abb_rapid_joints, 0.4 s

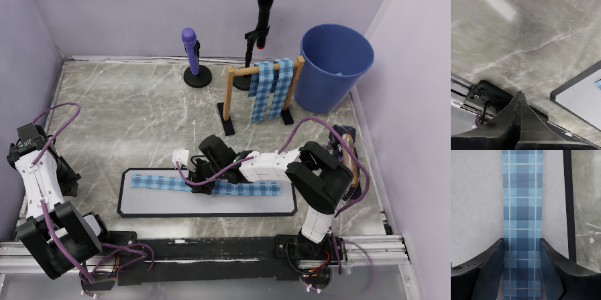R joints 54 101 49 2 -24 -25, 191 47 25, 3 72 -69, 100 -4 0, 44. L joints 33 61 44 -65 -2 -11, 125 388 92, 11 11 -99, 70 -72 0, 0. Camera -217 -6 980, 49 -4 -87, 1 -100 6
T_ROB_R: MoveAbsJ [54.1,101.4,49.4,1.9,-23.7,-24.7], vmax, fine, tool0;
T_ROB_R: g_MoveTo 43.9;
T_ROB_L: MoveAbsJ [33.3,61.2,44.4,-64.7,-2.1,-10.7], vmax, fine, tool0;
T_ROB_L: g_MoveTo 0.0;

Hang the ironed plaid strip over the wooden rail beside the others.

T_ROB_R: MoveAbsJ [54.4,94.2,49.0,-1.3,-20.2,-20.3], vmax, fine, tool0;
T_ROB_R: g_MoveTo 28.4;
